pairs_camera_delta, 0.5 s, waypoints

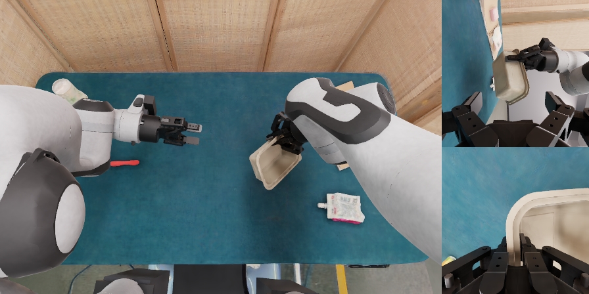R 155 -23 772, -49 21 84, 49 87 7, 9. L -64 -33 728, 98 13 11, 15 -34 -93, 85. Camera 864, 1 -36 -93

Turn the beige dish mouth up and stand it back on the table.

R: position x=+16 y=+117 z=+6 rotation rx=-23.9 ry=+32.4 rz=+6.6 grip=+1 | L: position x=-2 y=+4 z=-1 rotation rx=+0.1 ry=+0.5 rz=+0.0
